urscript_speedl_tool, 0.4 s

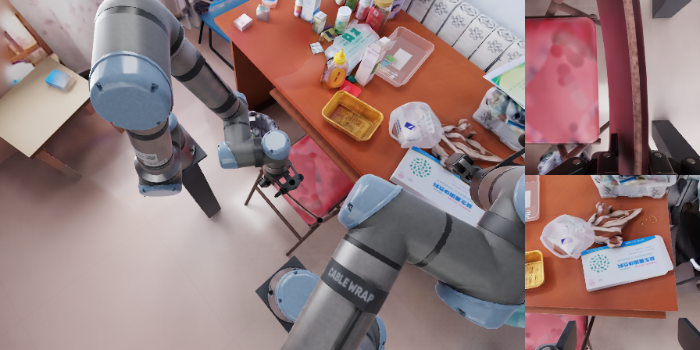R 410 560 187, 36 87 35, 66 3 -75, 88. L 43 1033 365, 2 100 2, -78 3 -62, 20. Camera 1779, 0 94 35, 100 0 0

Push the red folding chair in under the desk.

speedl(in_tool([0.000, 0.000, 0.000, 0.00, 0.00, 0.00]), a=5) # right
rq_move(0) # right
speedl(in_tool([-0.002, -0.059, 0.003, 0.07, 0.01, 0.00]), a=5) # left
rq_move(198) # left
